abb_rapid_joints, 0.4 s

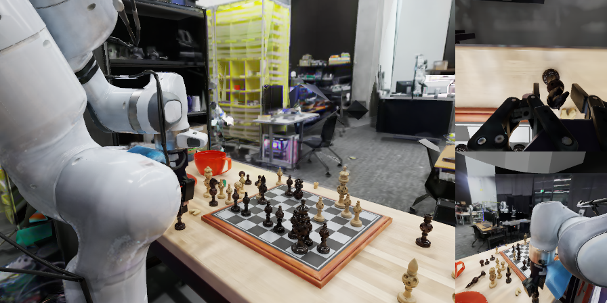R joints 19 -29 25 -166 17 140 29, 256 218 65, 2 -1 -100, 0 100 -1, 44. Camera -104 -389 395, 64 72 -25, 75 -67 -1
MoveAbsJ [19.0,-28.7,25.3,-165.7,16.5,139.7,29.2], vmax, fine, tool0;
g_MoveTo 44.1;

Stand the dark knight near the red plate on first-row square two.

MoveAbsJ [18.8,-25.6,25.3,-165.7,16.9,142.2,29.1], vmax, fine, tool0;
g_MoveTo 33.2;
